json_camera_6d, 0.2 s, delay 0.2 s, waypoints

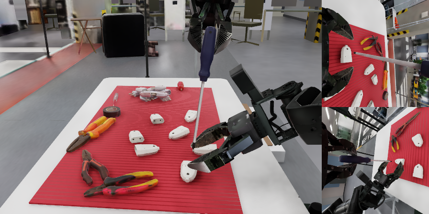R 95 -119 597, -15 86 -49, 99 14 -6, 26. L 57 115 660, -83 46 33, 17 -35 92, 86. Camera 395, 0 -93 -36
{"right": {"position": [0.095, -0.119, 0.597], "rotation": [-0.017, 0.495, 0.869, 0.989, 0.138, -0.059], "gripper": 0.026}, "left": {"position": [0.057, 0.115, 0.660], "rotation": [-0.534, -0.820, -0.207, 0.173, -0.345, 0.922], "gripper": 0.086}}

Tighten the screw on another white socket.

{"right": {"position": [0.095, -0.120, 0.595], "rotation": [-0.043, 0.498, 0.866, 0.991, 0.128, -0.025], "gripper": 0.000}, "left": {"position": [0.057, 0.121, 0.664], "rotation": [-0.536, -0.818, -0.210, 0.172, -0.349, 0.921], "gripper": 0.086}}
